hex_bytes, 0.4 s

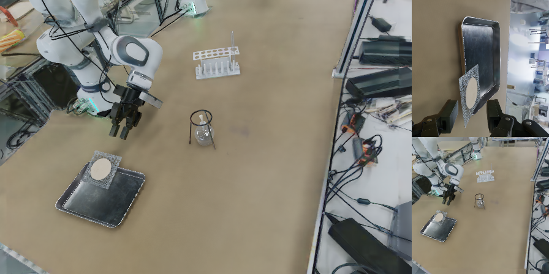R -391 634 586, -42 54 -73, -22 -84 -50, 40. Camera 737, -8 75 65, 99 11 0

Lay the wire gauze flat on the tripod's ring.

7187628EE7227E4828608
